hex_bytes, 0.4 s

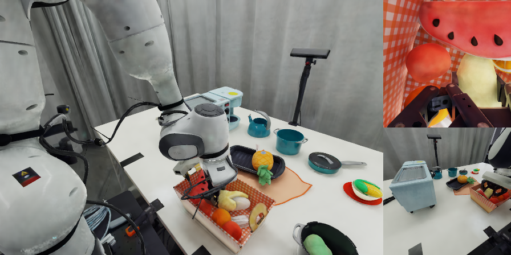R 50 518 442, 7 99 9, 55 -11 83, 46. Camera 561, -4 48 88, 100 8 0

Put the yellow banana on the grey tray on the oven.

7C18634F0800800800EF3
